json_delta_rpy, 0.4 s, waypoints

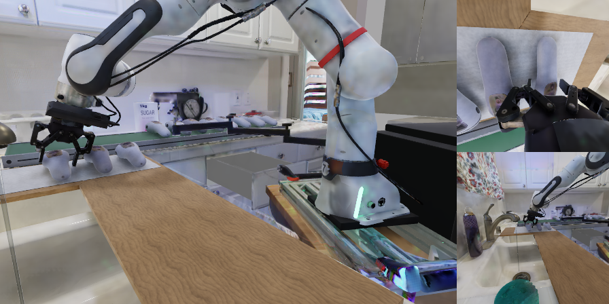R 744 -192 44, 35 -2 -94, 85 44 30, 76. Camera 400 591 237, -16 -96 -22, -99 17 0

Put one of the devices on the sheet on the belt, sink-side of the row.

{"arm": {"position": {"x": -16.2, "y": 2.6, "z": 72.5}, "rotation": {"roll": -3.8, "pitch": 4.4, "yaw": -0.7}}}
